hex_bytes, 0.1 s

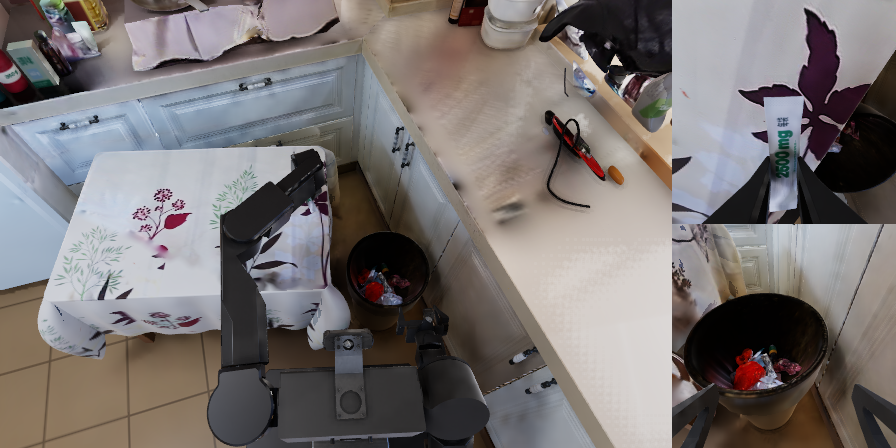R 252 1131 398, -5 34 94, 100 -1 6, 99. L -78 992 706, -1 100 -1, 91 1 41, 18. Camera 1054, 1 85 53, 100 -1 0

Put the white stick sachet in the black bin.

8008008008008008000207FD8037FB800800800DD3
